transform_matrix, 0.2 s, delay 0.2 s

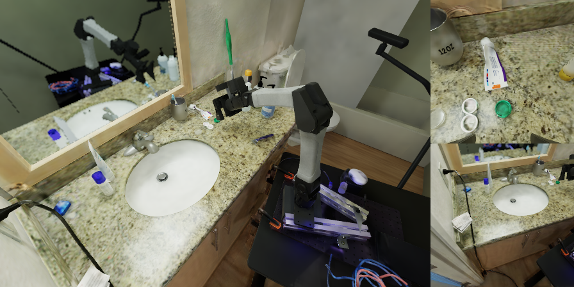R 403 -301 67, 63 -47 -62, -60 -80 0, 74. Camera 224 480 671, 20 -68 -70, -96 -28 0
matrix: 0.500 -0.597 0.628 0.403 -0.374 -0.802 -0.466 -0.301 0.781 -0.002 -0.624 0.067; gripper: 0.074

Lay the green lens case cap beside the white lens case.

matrix: 0.486 -0.604 0.632 0.403 -0.369 -0.797 -0.478 -0.300 0.792 0.000 -0.610 0.075
